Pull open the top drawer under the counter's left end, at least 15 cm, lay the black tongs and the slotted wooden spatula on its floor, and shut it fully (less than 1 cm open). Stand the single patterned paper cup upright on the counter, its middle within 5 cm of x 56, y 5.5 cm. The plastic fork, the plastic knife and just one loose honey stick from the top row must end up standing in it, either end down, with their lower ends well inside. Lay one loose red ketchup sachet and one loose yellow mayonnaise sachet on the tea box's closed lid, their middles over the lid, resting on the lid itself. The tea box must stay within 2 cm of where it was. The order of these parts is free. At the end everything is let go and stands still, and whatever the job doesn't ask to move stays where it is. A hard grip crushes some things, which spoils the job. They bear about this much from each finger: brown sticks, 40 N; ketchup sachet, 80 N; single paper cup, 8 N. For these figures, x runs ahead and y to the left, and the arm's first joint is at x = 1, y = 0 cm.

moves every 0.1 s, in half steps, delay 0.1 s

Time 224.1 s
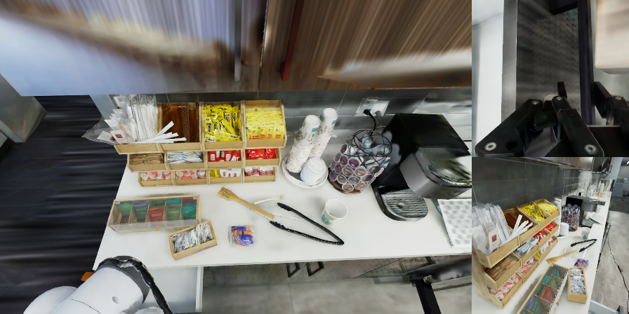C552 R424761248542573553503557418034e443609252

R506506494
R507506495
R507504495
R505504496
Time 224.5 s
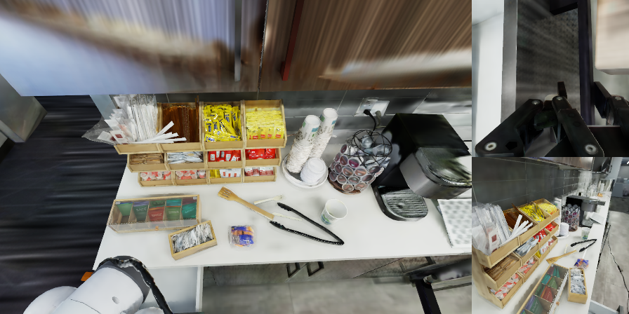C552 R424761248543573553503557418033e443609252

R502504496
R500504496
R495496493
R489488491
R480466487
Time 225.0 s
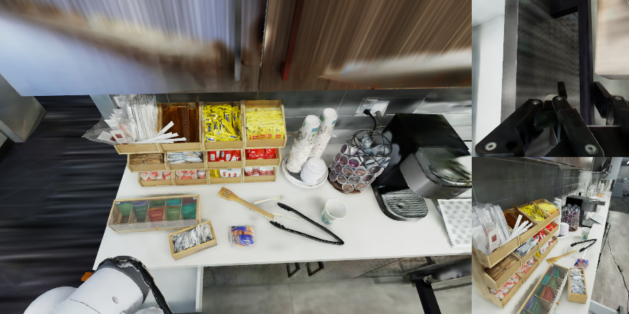C552 R424761248543573553504557418033e443609252

R472444485
R470402488495502502500
R466366495491500504500
R479340518486500508507
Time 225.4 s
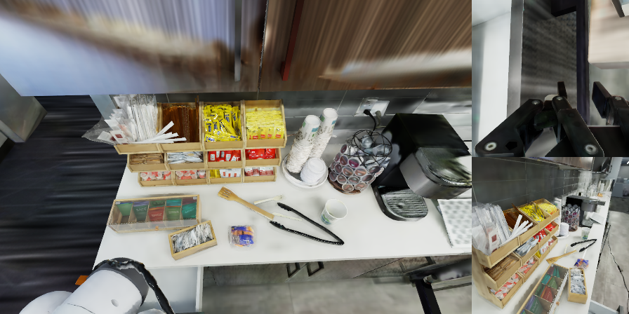C552 R420753244542574552505555417033e448602250

R496326541484502512507
R519336565484504516505
R531354581485506519500
R544376598488506521500
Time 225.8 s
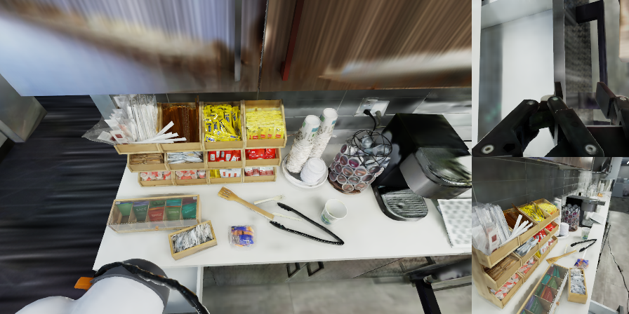C552 R417733249540580545501549413040e462587243

R551392606491508520500
R556400618492510523506
R556400627494510524506
R560402636494510527505
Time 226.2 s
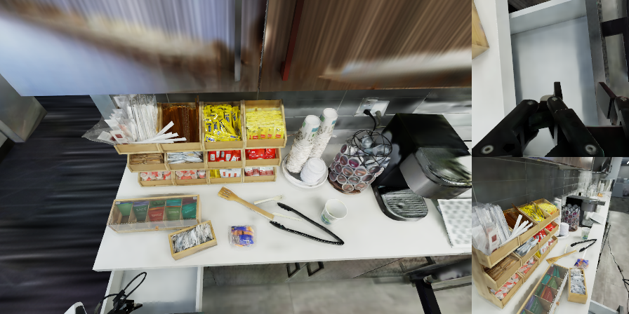C552 R424718263537586535493540409044e479574225

R562402641496512528500
R569414641496512528506
R572424638494512528506
R580440633492512527506
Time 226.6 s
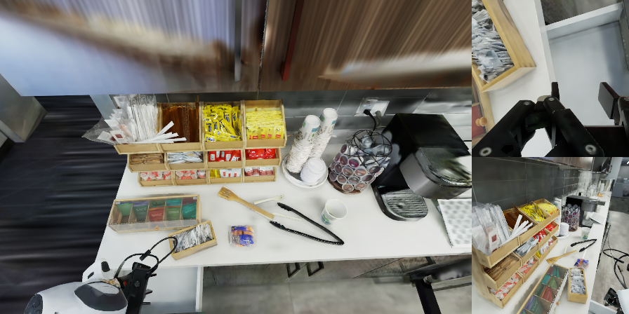C552 R435706283531591528483534408049e487571208

R584452629490512526500
R593466626490512526500
R595474625491512525500
R598484625491512525500
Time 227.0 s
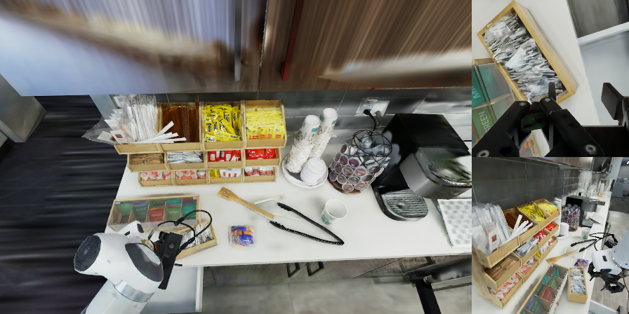C552 R450699301524595520474526407052e491571208

R600494626492512523500
R601508624492510523500
R604518626492510523500
R607526625492510523500
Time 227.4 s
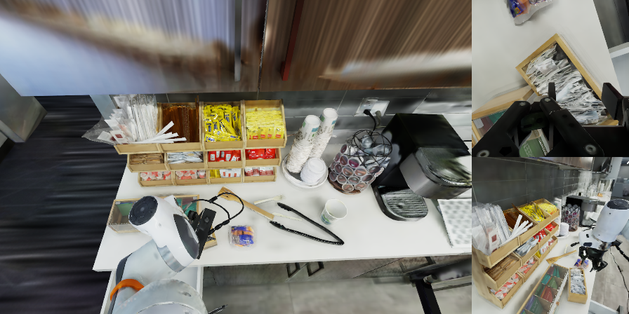C552 R469697316517598514467519408052e494570214

R609528629493512521500
R613528631494512519500
R614528633494512519500
R616528634494510519500
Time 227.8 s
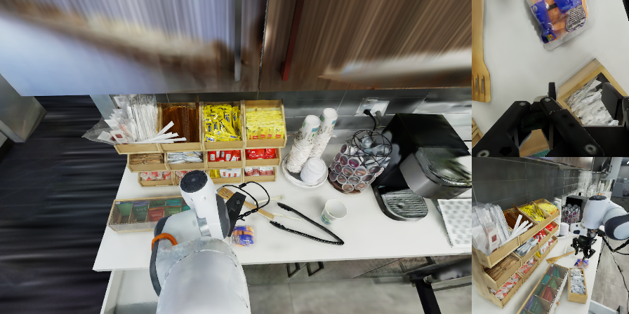C552 R489701332508599508460511409052e498572229

R620528635492510518500
R617536633491510516500
R611544630491510516500
R588566622493508512500
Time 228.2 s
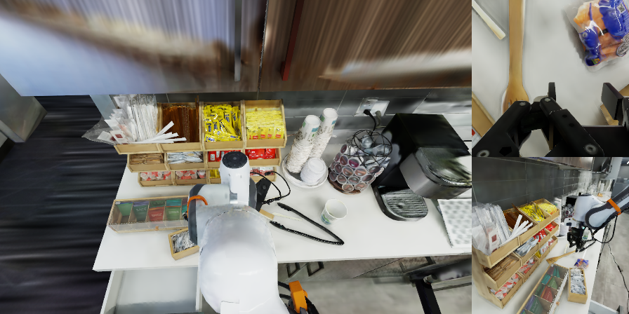C552 R507705348501600504455504411052e502577244

R570588614494506511500
R544588595496504507500
R526582578497504505500
R514552558
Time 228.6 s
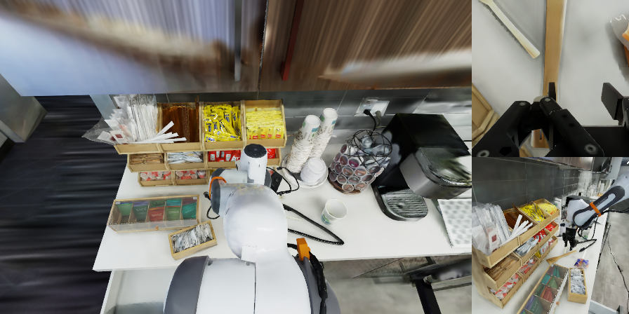C552 R516715357499600501454500411052e506584257

R507524545
R508504536504502505500
R507494529505502503500
R505494523505502503500
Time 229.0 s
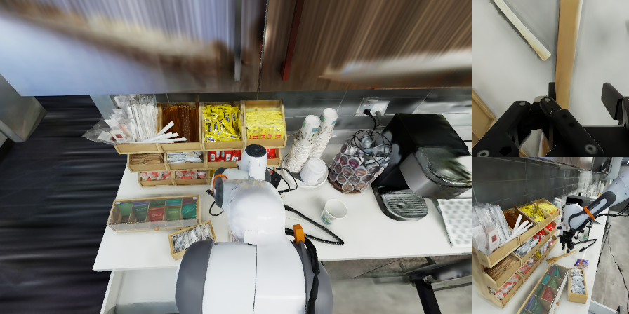C552 R516721361498600500454499411052e507589263

R506496522503504504500
R506498517
R507502513
R504504505
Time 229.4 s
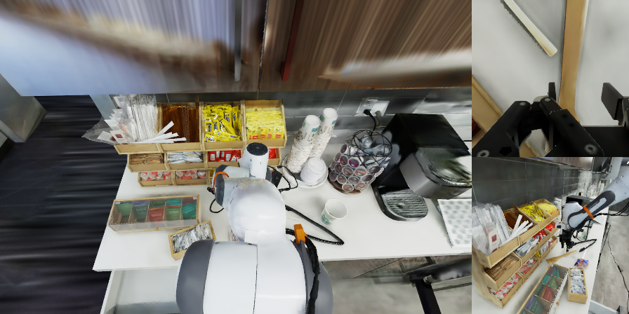C552 R517719364497600502452500412052e507589263

R502504501
hold
hold
R497498496
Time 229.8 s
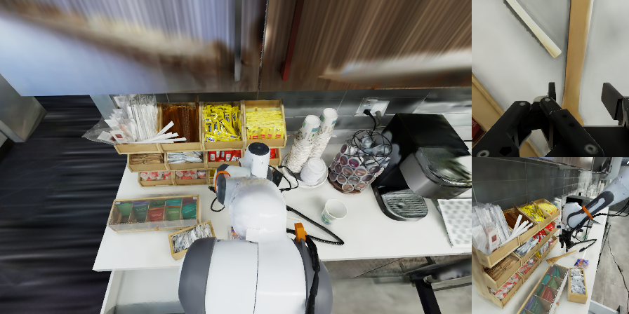C552 R517720364497600501452500412052e507590264

R497498496
R497498496
R499498497
R498496499
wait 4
R496508498
R494518499501504498500
R494540499
R493560501501508498500
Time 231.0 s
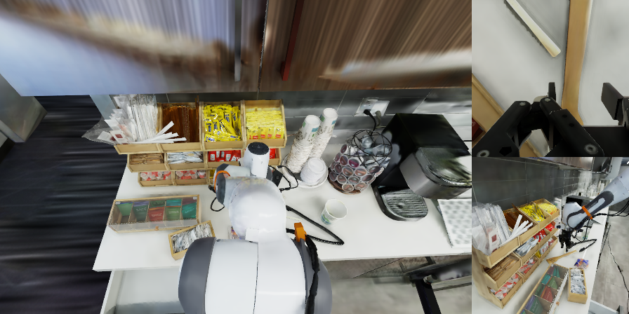C552 R516721364497600501453499412052e507591265

R496570503503508499500
R499570506505508498500
R501558510505508498500
R501546510505508498500
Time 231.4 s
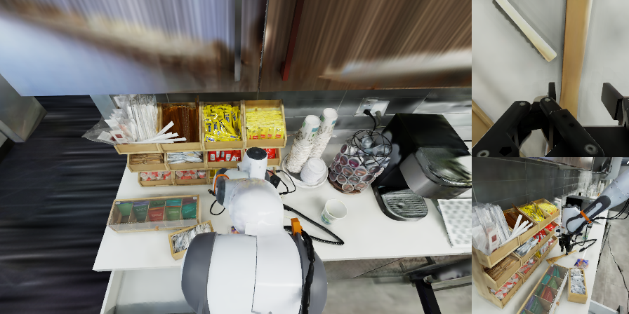C552 R516729363496600499452497412052e508593268

R501532510505506498500
R502524513505506498500
R501518514505506498500
R503514515506506497500
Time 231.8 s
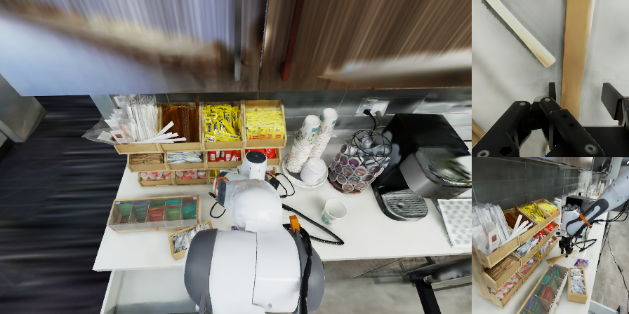C552 R515732362496600499452497413052e508595269

R503512515508506498500
R503512515508506498500
R502512513505506498460
R502512513505506498460
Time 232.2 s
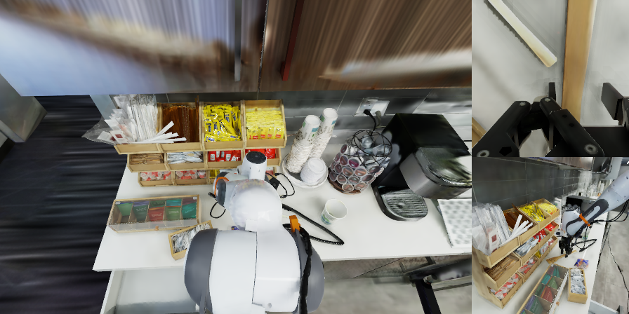C552 R516732363496600500451498413049e508595270

R502512508504504497460
R502508505504504497461
R501504503501502498471
R500502500501500498475
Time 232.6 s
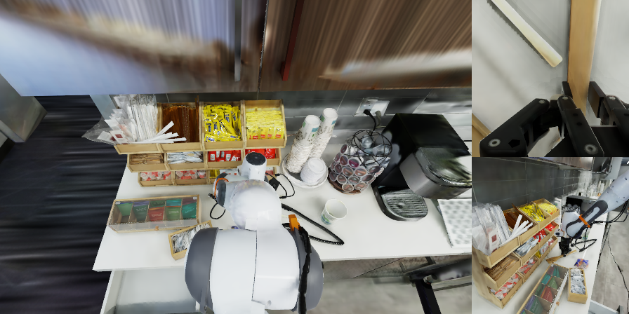C552 R516733364497600502449500414024e508596270

R501502498500500500475
R502502496500498500475
R502502496
R502502496
R502502496
R502502496
R502502496
R502502496
R502502496
R502502496
R502502496
R502502496
R502502496
R502502496
R502502496
R502502496
R502502496
R502502496
R500502496
R500488496
R502472496498496499490
R501440498498492499490
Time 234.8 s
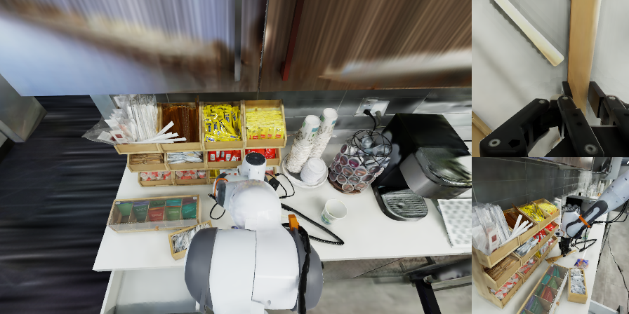C552 R516733365497600502450500414024e508596270

R499410497498488499490
R496374482499490502490
R494348465497492501490
R492334441
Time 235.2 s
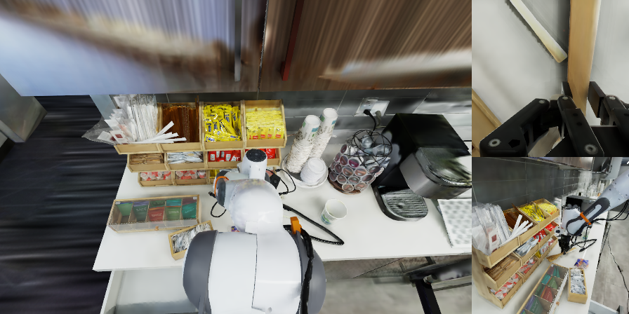C552 R517724365498600503455502411024e507591265

R488330423
R460340419500494496490
R433350422507490488490
R381386442515484476490
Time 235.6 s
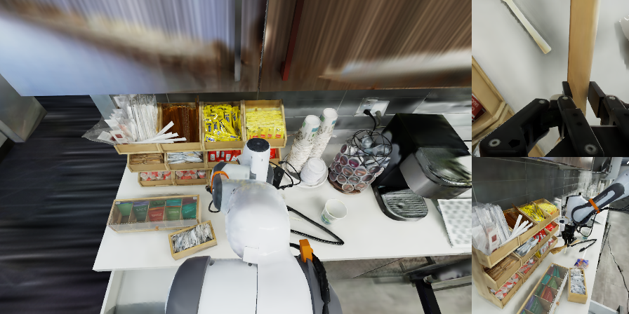C552 R515704359500600505459504409024e504582253

R343418457520480468490
R317444468526480464490
R312460472531480465490
R321466461534484471490
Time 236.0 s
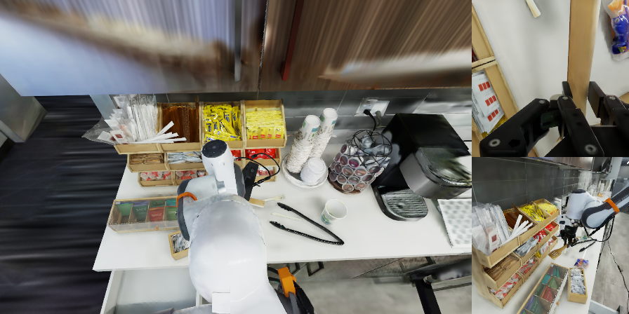C552 R494697355515598514472518406024e499576242

R335468451535488478490
R352470425535494487490
R368470404534498496490
R380472386534500505490
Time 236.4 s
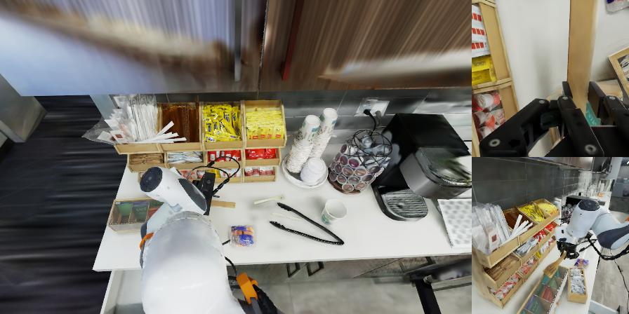C552 R464697345524592532487536408024e493574235

R390472373534500509490
R398474366533500511490
R404474363533500514490
R411476360531498515490
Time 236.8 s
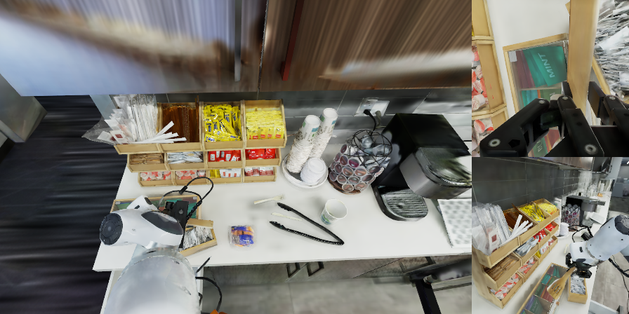C552 R444699326517588545490547412024e491572224

R415478360525494516490
R423482362517488514490
R427486364513484514490
R435492366504478514490
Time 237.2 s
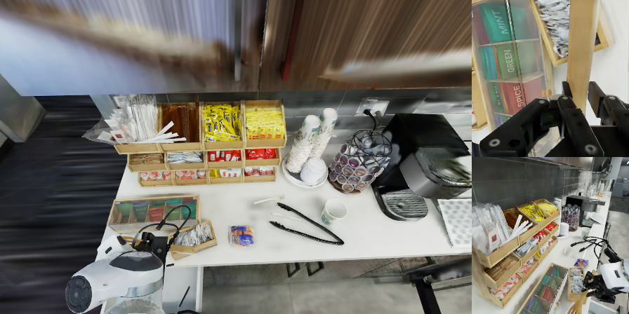C552 R431701305508586550494551414024e491571214

R436496367498472512490
R450516388494476511490
R460534412493478508490
R476548453497488505490
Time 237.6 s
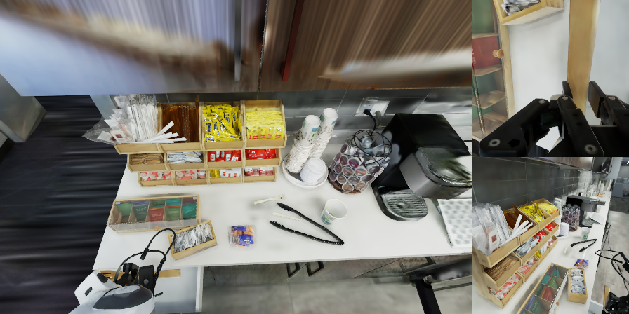C552 R421707281495588547508547412024e491571208

R485558482
R488566505500504504490
R483572518499508506490
R473582528498508508490
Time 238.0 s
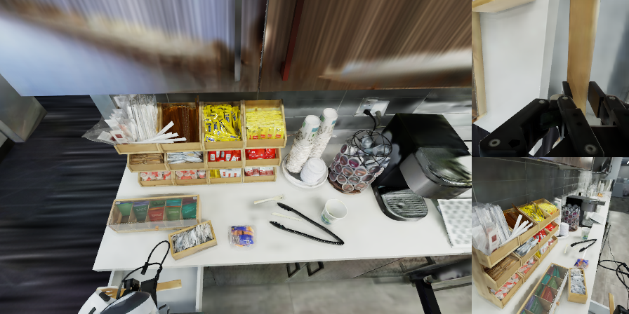C552 R422718275492589546514547413024e487572216

R470594538501510507490
R469604549502512505490
R465612556504512505490
R464614562504512505490
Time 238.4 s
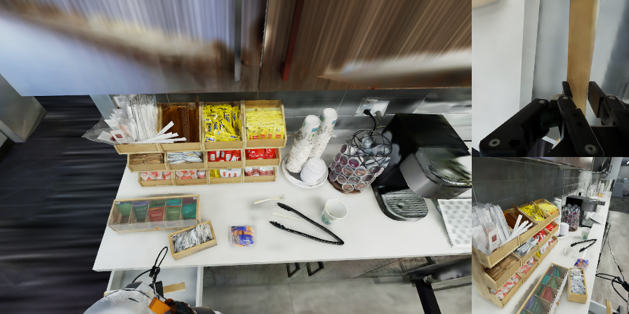C552 R423730275491589544514545412024e483575233

R468616567504512505490
R470612570504512505490
R472608571506512506490
R474600572507512504490
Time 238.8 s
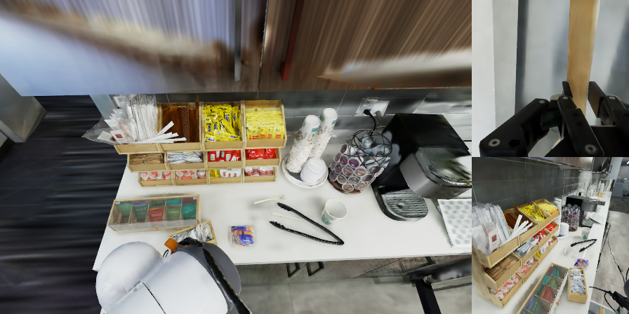C552 R422746279492590543514544411024e478586255

R474592572509510505490
R476578569509510505490
R477566567511510504490
R481560560510510503490
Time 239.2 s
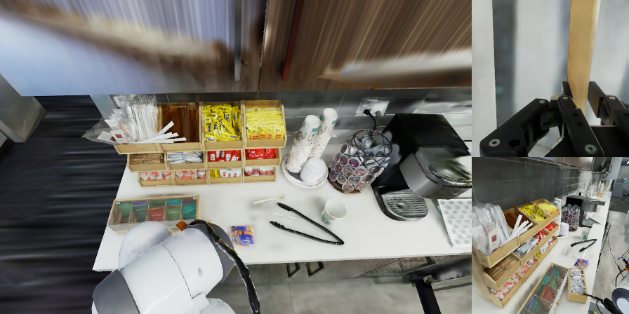C552 R421758283491591541513542410024e476597267

R500500500500500500490
R500500500
R501490494
R501490494
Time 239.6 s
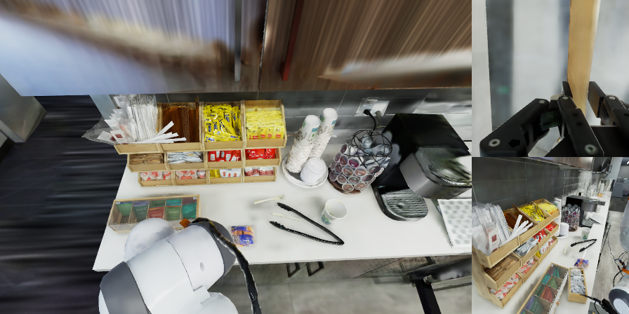C552 R420760284490591541514542410024e476599270

R501490494
R500488500
R500486504504502500490
R495490513506506501490
R490494522511510501490
R488498525512512502490
R485500528514512503490
R485500528512512502490
R485498528512510502490
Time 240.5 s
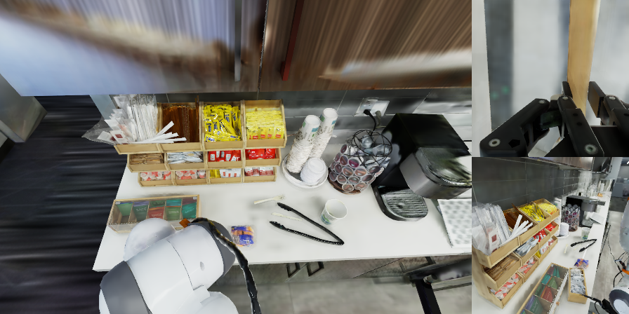C552 R421761284491590542513543410024e476600270

R483496527512510502490
R483494527511510504490
R483494527511510504490
R483492527510508503490
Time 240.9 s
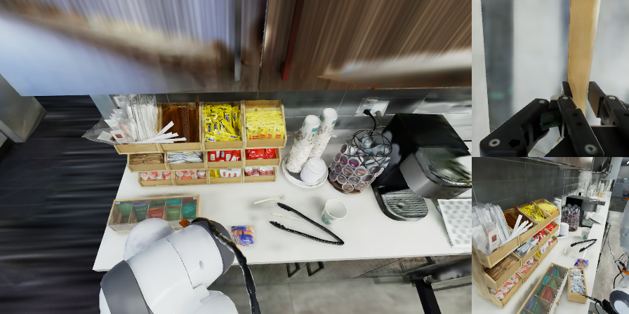C552 R421761284492590542512543411024e475600270

R483492527510508503490
R488492525508506502490
R494494519504504500490
R500496512
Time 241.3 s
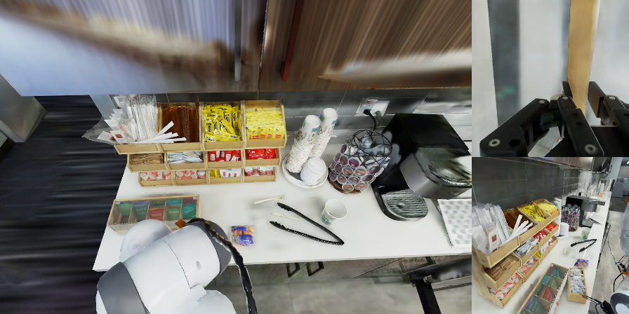C552 R418761286491588546509547412024e474601270

R505498507
R508500502
R506500501
R506500501
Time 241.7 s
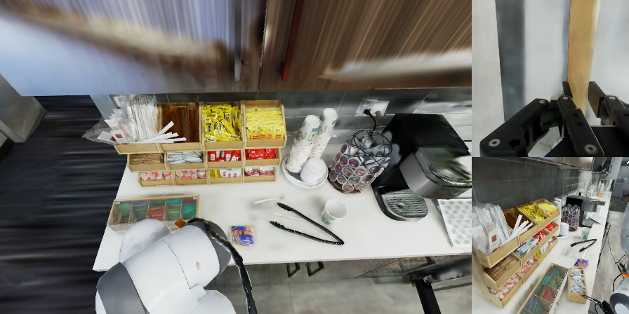C552 R418760287492588547508547412024e474601270

R506500501
R506500501
R506500501
R504500500
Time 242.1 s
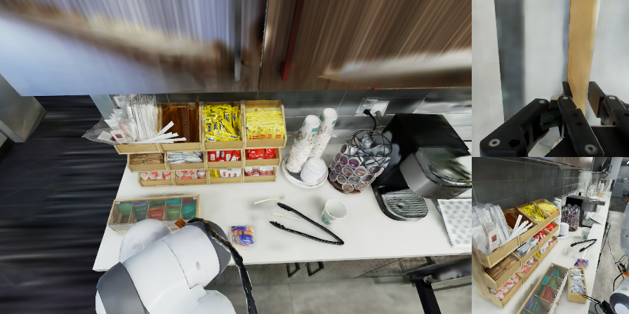C552 R418760287492588546508547412024e474601270

hold
hold
hold
hold
